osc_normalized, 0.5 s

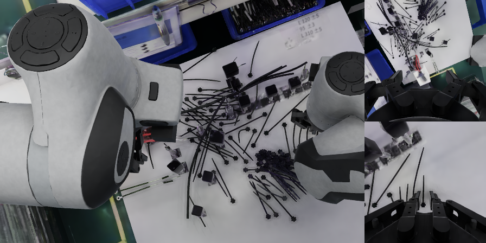R 404 -67 20, 0 0 -100, -14 -99 0, 18. L 330 229 312, 0 1 -100, -100 4 0, 85. Camera 174 49 955, 25 18 -95, 5 -98 -17

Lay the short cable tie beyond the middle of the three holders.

[0.000, -0.002, 0.023, 0.000, 0.000, 0.000, 1.00, 0.000, 0.000, 0.000, 0.000, 0.000, 0.000, -1.00]
